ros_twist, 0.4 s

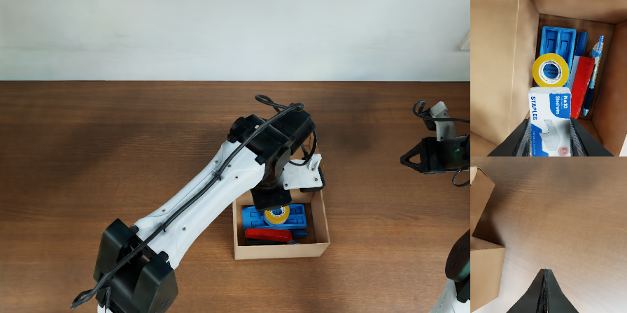R 431 -361 144, 32 48 -82, 20 -88 -43, 1. L 345 -68 155, 9 -17 -98, -98 -18 -6, 29. Camera 35 17 868, 49 -2 -87, -1 -100 2

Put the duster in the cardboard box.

right_twist: {linear: {x: 0.000, y: 0.000, z: 0.000}, angular: {x: 0.00, y: 0.00, z: 0.00}}
right_gripper: {position: 0.001}
left_twist: {linear: {x: -0.001, y: -0.016, z: -0.027}, angular: {x: -0.01, y: 0.01, z: -0.05}}
left_gripper: {position: 0.000}
